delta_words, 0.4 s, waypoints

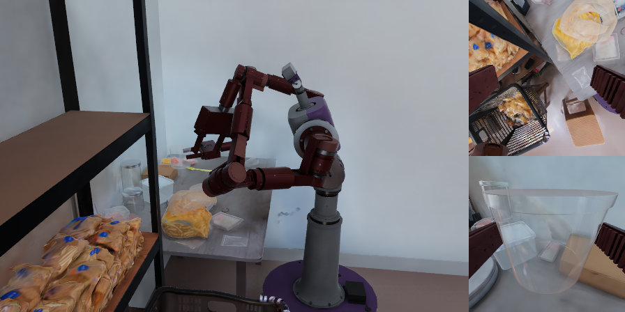R -243 717 1998, -96 9 -27, -27 0 96, 91. L -99 478 1373, -39 92 6, 66 23 72, 92. Base. Camera 900, 0 34 94, 100 0 0

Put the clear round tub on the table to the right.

R right 39 down 54 away 53 tipaway 0 close 7 L right 0 B500500500
